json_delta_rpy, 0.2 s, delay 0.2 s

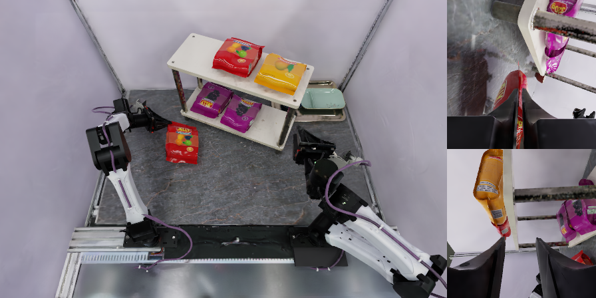R 255 -209 326, 99 -10 -5, -5 1 -100, 39. L 476 283 91, 46 -78 -43, 25 -35 90, 2. Camera -167 11 973, 50 2 -87, 0 -100 -3

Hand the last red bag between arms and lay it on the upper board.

{"right": {"grip": 0.47}, "left": {"position": {"x": -0.2, "y": 0.3, "z": -0.5}, "rotation": {"roll": 0.0, "pitch": 0.0, "yaw": 0.2}, "grip": 0.00}}
